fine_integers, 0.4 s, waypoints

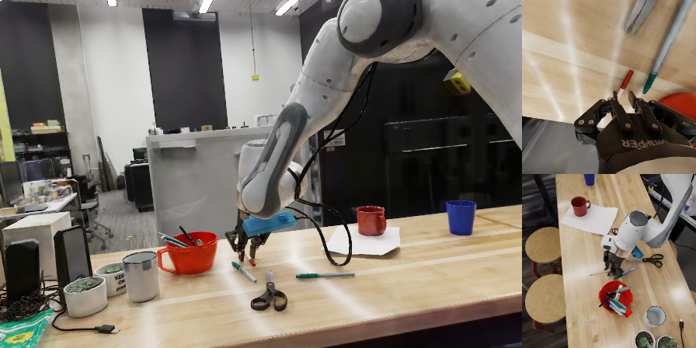R 703 2 15, 33 -8 -94, 21 98 -1, 28. Camera -28 544 354, 76 -64 -12, -65 -76 -7
70322,214,1500,2951,27828,-587,2787

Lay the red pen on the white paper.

70300,-310,1801,4597,28929,-404,2806
